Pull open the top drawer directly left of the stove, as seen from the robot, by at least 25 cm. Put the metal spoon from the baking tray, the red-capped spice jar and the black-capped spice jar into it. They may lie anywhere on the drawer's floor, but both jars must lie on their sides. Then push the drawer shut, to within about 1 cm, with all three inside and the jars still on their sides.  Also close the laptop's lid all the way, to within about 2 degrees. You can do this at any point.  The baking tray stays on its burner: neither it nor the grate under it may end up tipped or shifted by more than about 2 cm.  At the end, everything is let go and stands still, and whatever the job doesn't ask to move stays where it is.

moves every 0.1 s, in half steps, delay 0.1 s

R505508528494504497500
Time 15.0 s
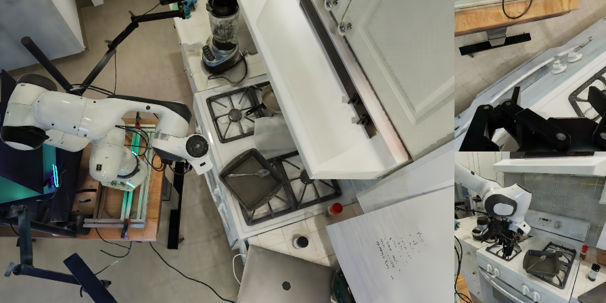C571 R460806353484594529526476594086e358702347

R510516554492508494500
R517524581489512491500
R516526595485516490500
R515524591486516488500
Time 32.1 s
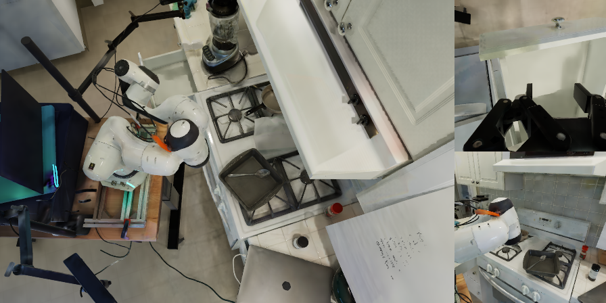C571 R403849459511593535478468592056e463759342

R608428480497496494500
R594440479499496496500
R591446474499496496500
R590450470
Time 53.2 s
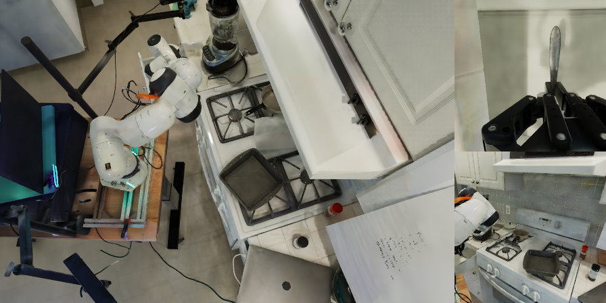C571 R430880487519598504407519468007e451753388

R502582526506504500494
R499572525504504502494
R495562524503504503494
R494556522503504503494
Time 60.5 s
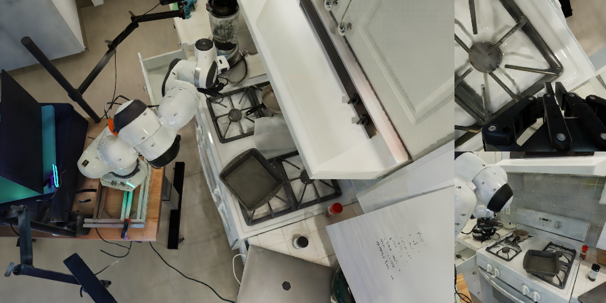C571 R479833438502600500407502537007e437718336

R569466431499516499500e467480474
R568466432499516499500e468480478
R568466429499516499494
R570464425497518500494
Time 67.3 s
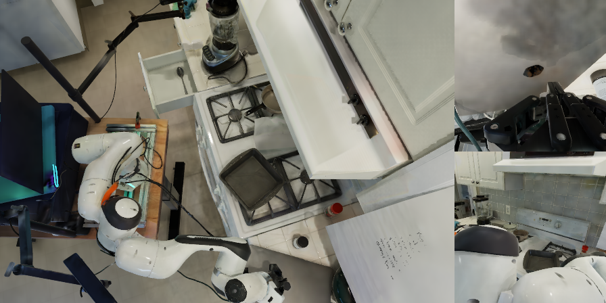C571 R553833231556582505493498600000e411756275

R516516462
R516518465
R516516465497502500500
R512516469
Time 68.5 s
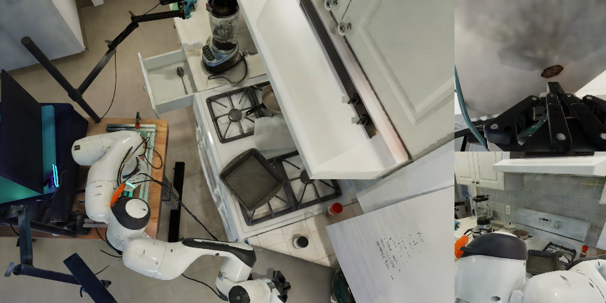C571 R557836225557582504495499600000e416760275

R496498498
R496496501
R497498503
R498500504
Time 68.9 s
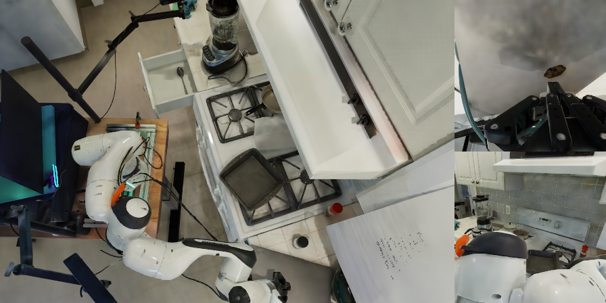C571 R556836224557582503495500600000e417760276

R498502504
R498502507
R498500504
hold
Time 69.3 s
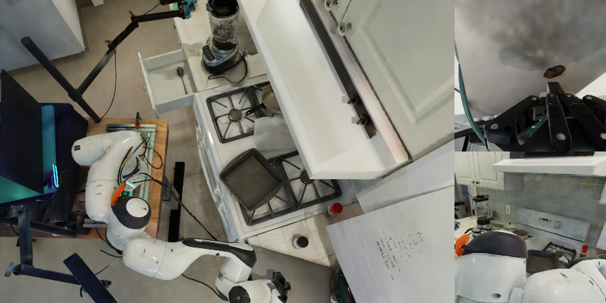C571 R556836224557582503495500600000e417760276

hold
hold
hold
hold
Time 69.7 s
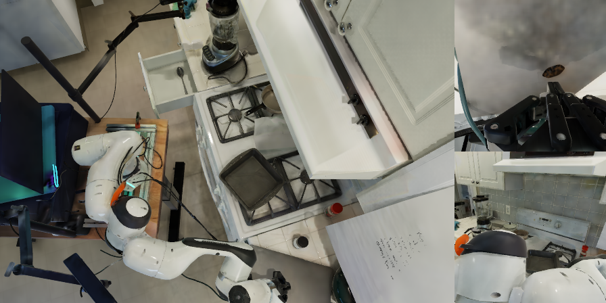C571 R556836224557582503495500600000e417760276

hold
R503520506
R510540513
R514556517
R519562517
R522560512
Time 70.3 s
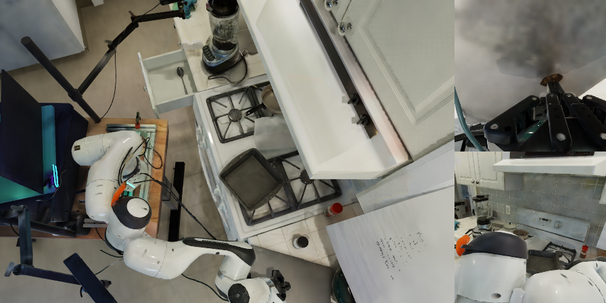C571 R556840226557582503495500600000e417760276

R520558506
R514562503
R511564500
R510564502
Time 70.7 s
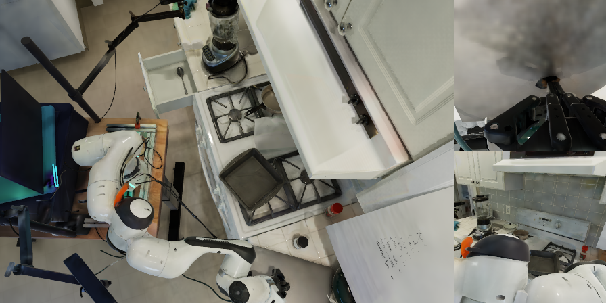C571 R557844227558582502495501600000e418762276

R511558503
R513556505
R513554505
R513556505
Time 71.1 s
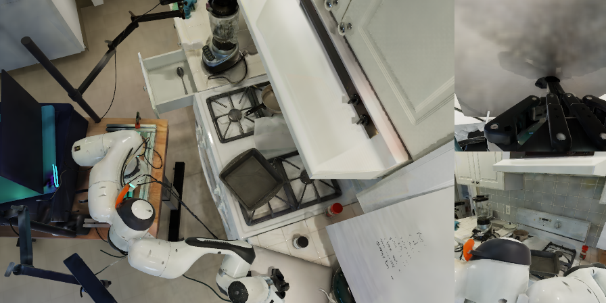C571 R557847226558581502496500600000e418764275

R513558505
R513554505
R511550506
R511546506
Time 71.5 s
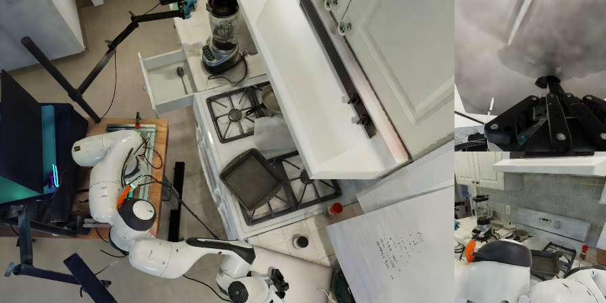C571 R557849226558581502496500600000e419765275

R511548506
R511548506
R511548506
R511548506
R511548506
R511548506
R511548506
R511548506
R511548506
R511548506
R511520506501490501500
R508492506500484500500
R506452506503476497500
R503412503503472494500
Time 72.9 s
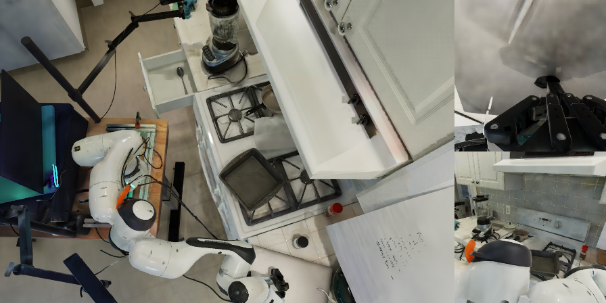C571 R557848227558581503493501600000e418765275

R495388515506466492514
R488382531506462492506
R480410558506462492530
R474436580504464493522
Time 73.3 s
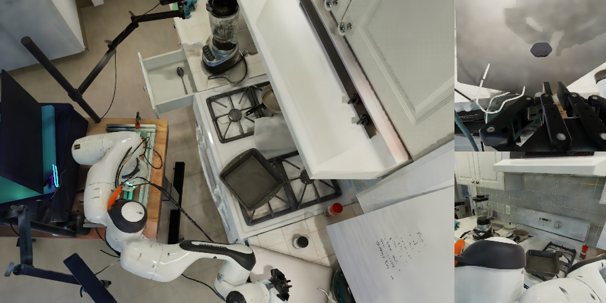C571 R557832229560579513479500598011e414762274

R473462587503468494524e452468493
R470478590504472496538e453470495
R471482583502476496529
R474480572502480496521
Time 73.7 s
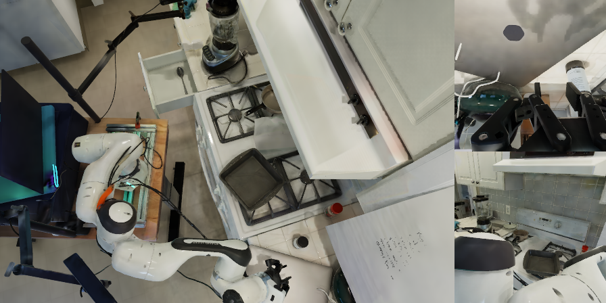C571 R554827241560577523466499594041e408758273

R479478559500482494512
R486478541499486493500
R491478531499488493513
R495478524499490493513
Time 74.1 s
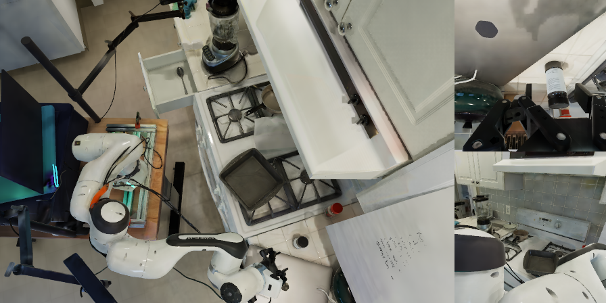C571 R551826250558577528459498591058e404755273

R498476521499492493511
R498474518499492493500
R500474517499492493500
R500474514499492493500
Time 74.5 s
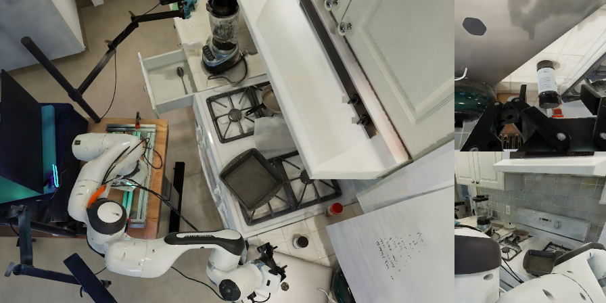C571 R550826254557576530457497590071e402755272

R500474514497492491500
R501474507497494491500
R503474503499494493500
R503476497499496493500
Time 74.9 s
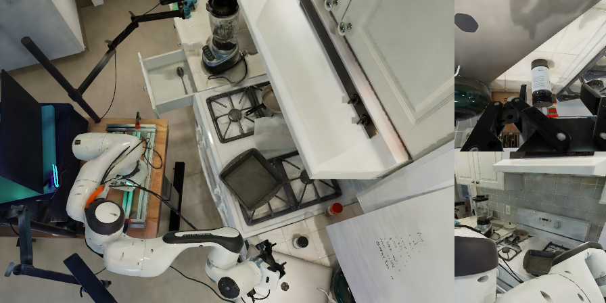C571 R549826256557576531455498589071e401754272

R506474494497496494500
R506476494497496494500
R507474496497496494500
R506478494
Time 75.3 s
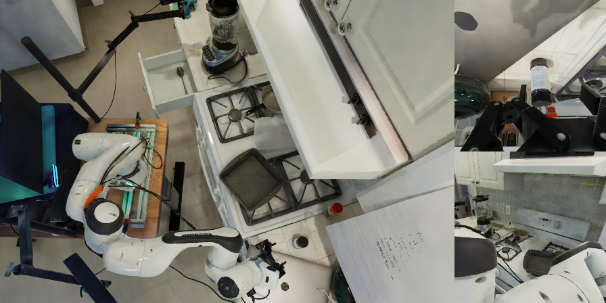C571 R549825256558575531454498589071e400754272

R503486494
R502496496
hold
hold
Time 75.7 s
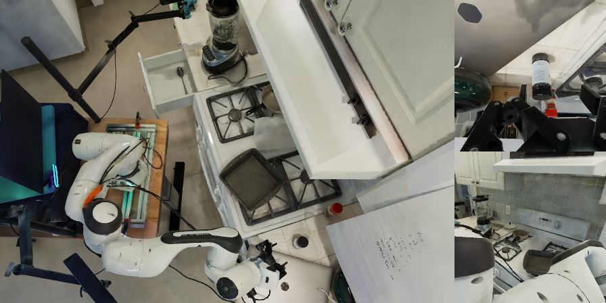C571 R549823256559574531453500588071e400754272

hold
hold
hold
hold
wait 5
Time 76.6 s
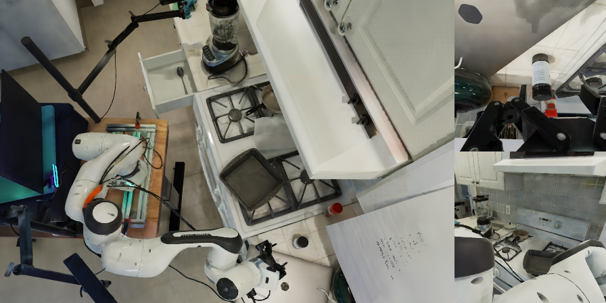C571 R549823256559575531453500588071e400754272

hold
hold
hold
hold
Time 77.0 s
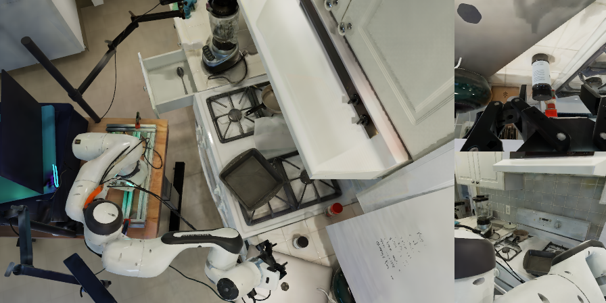C571 R549823256559574531453500588071e400754272

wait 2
R517520506506500489500
R535542514510500479500
R553562521516502468500
R566572523519502462500
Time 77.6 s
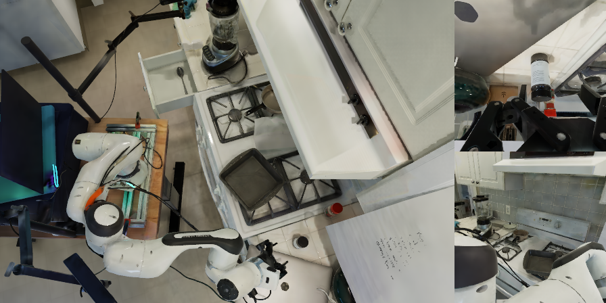C571 R551826257561572534452499588071e400758271

R567572521519504462500
R576564522516504468500
R579550522513506473500
R577532520508506479500e555558514
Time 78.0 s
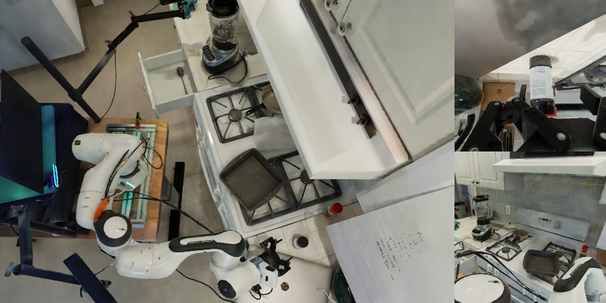C571 R559838262570559540451498587071e403774269

R565514513506506483500e549530514
R555506508500506489500
R542504501497506494500
R535506499496506496500
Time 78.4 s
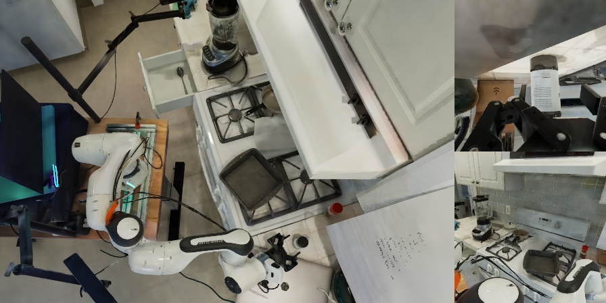C571 R568842266574552543451498587071e410781271

R530506499497506497500
R523506498497506497500e525488509
R521508496497506497500e522484509
R518508496496506498500
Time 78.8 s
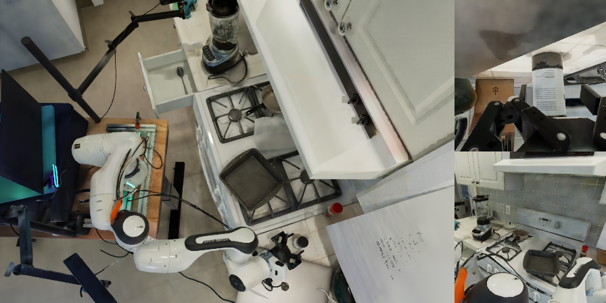C571 R572843268575551543451497587071e414782272

R517508495494504500500
R517506495493504501500
R512502492493504501500
R509500492493504501500
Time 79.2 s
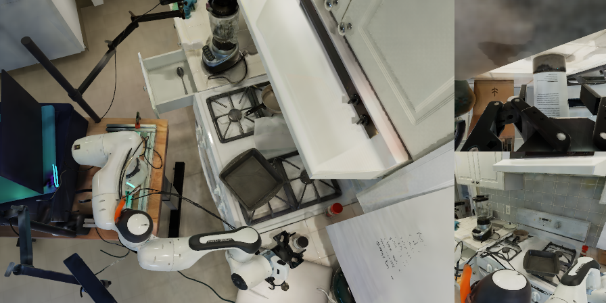C571 R574844269575550543451498587071e417782273

R504500490496504501494e510472504
R502500490496506501494e508470503
R500500489494506503493
R500498489491504503500
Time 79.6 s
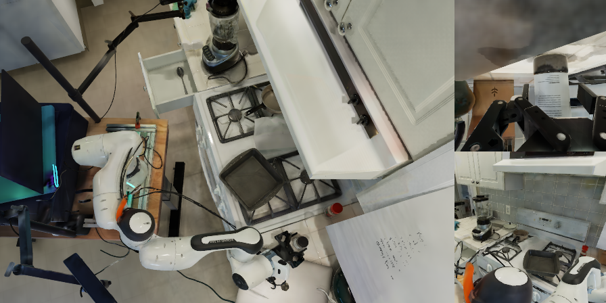C571 R575845269575549543452497588064e418782274

R499496493494504503460
R497498497497502503460
R496500501499502501460
R496502504500500500460
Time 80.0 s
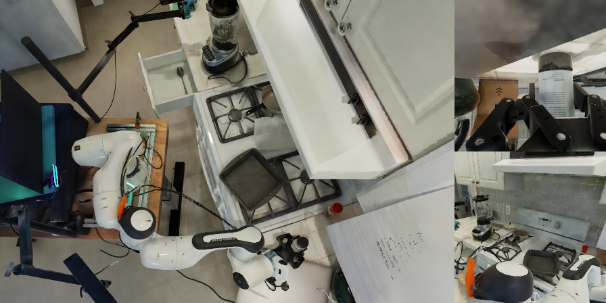C571 R576844267576552540453500588048e419779274

R496504504503500500460
R496504504503500500460e500492500
R496504504503500500460e500492500
R496504504
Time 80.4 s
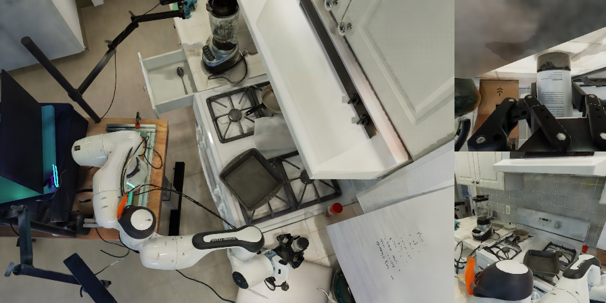C571 R575844267576551540454499589045e419778274

R498504504
R498504504
R500504503
R500504503
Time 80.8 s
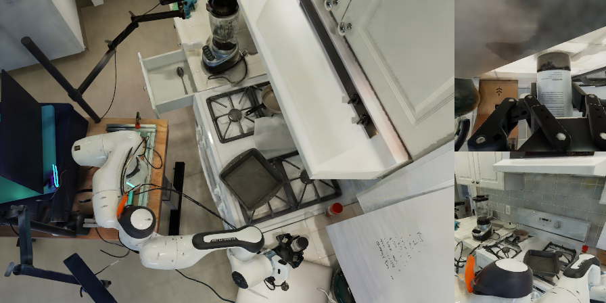C571 R575844268576551540454499589045e419777274

hold
R494474500
R489446497499500501490
R472410485493500515490
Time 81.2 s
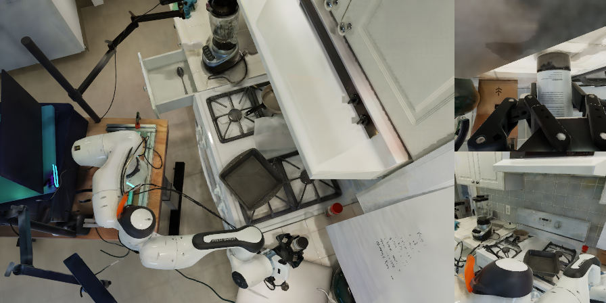C571 R575844268576552540453500588045e419775274

R457376475487500527490
R443362472481500541490
R431362477476500550490
R425382497475502555490
